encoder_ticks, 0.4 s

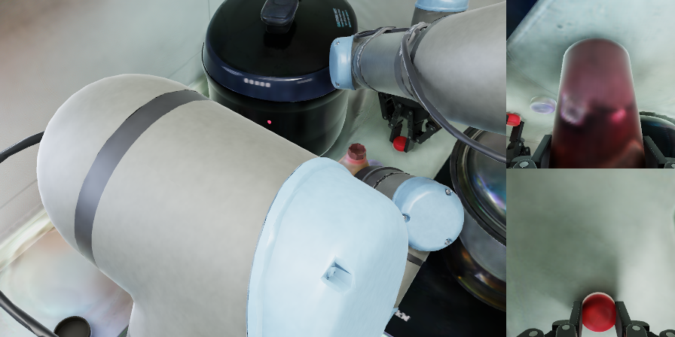R joints -88 -123 -93 -54 91 55, 651 -316 22, 0 -1 -100, -80 -60 0, 31. L joints -130 -116 -120 3 122 144, 478 -181 98, 72 9 -69, -12 99 0, 75. Camera -119 -4 799, 67 -2 -74, -3 -100 0
1047,649,986,1436,3088,2672,31,568,731,680,2085,3439,3689,75

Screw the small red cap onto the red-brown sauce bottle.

1011,769,957,1384,3212,2601,0,568,731,680,2085,3439,3689,34
